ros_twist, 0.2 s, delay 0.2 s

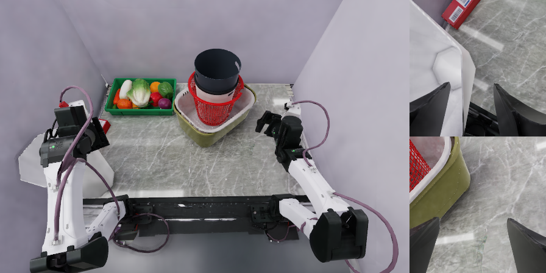R 342 -295 197, 94 -6 -33, -13 -97 -21, 90. L 204 390 270, 58 40 -71, 47 -88 -11, 58. Camera -124 7 864, 51 -3 -86, -2 -100 2

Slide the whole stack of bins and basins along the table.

right_twist: {linear: {x: 0.000, y: 0.000, z: 0.000}, angular: {x: 0.00, y: 0.00, z: 0.00}}
right_gripper: {position: 0.090}
left_twist: {linear: {x: -0.032, y: -0.026, z: 0.141}, angular: {x: 0.00, y: 0.01, z: 0.00}}
left_gripper: {position: 0.059}
